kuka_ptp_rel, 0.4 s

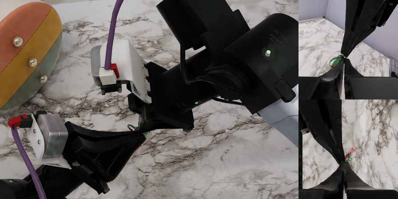R joints 33 111 121 -72 -41 -45, 308 3 264, -7 75 -66, 100 1 -9, 2. L joints -33 81 32 60 26 -27, 294 19 245, 51 -84 17, -82 -42 38, 4. Camera 142 0 754, 38 -2 -92, -10 -99 -2

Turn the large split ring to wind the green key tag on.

R: PTP_REL {A1 -0.02, A2 0.06, A3 0.07, A4 -0.03, A5 -0.02, A6 -0.02}
R: GRIP(0.0)
L: PTP_REL {A1 3.53, A2 2.30, A3 3.73, A4 -2.03, A5 13.88, A6 11.21}
L: GRIP(0.0)
